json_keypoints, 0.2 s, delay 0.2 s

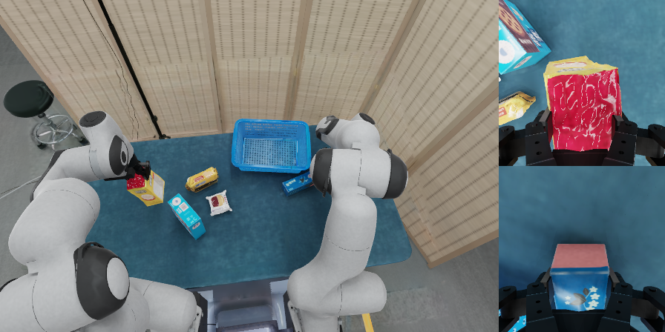R 530 -385 43, -12 32 -94, -93 -38 -1, 46. L 426 356 262, -1 -3 -100, -3 100 -3, 48. Camera -94 -15 1181, 51 -3 -86, -7 -100 0
{"right": {"points": [545.0, -422.9, 155.6, 560.9, -372.2, 43.1, 499.9, -397.1, 42.5]}, "left": {"points": [427.3, 359.9, 382.2, 425.4, 390.3, 261.3, 427.5, 322.3, 263.3]}}

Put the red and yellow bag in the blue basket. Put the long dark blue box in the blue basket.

{"right": {"points": [523.4, -470.1, 153.4, 537.8, -419.6, 40.7, 477.1, -444.4, 40.9]}, "left": {"points": [421.9, 345.1, 464.1, 420.4, 359.5, 344.1, 424.0, 331.1, 344.1]}}
